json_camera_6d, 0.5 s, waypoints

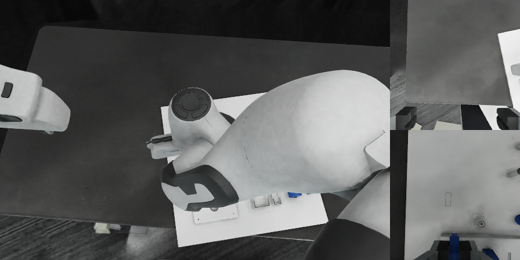R -7 53 786, 0 35 94, 98 -17 6, 9. L -298 -7 517, -1 34 94, 100 6 -1, 78. Camera 807, 0 -35 -94
{"right": {"position": [-0.007, 0.053, 0.786], "rotation": [-0.181, -0.922, 0.342, 0.984, -0.170, 0.062], "gripper": 0.009}, "left": {"position": [-0.298, -0.007, 0.517], "rotation": [0.064, -0.938, 0.340, 0.998, 0.065, -0.009], "gripper": 0.078}}

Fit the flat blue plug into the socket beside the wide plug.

{"right": {"position": [0.000, 0.073, 0.784], "rotation": [-0.158, -0.925, 0.346, 0.987, -0.148, 0.053], "gripper": 0.000}, "left": {"position": [-0.297, -0.006, 0.517], "rotation": [0.063, -0.938, 0.340, 0.998, 0.064, -0.008], "gripper": 0.078}}
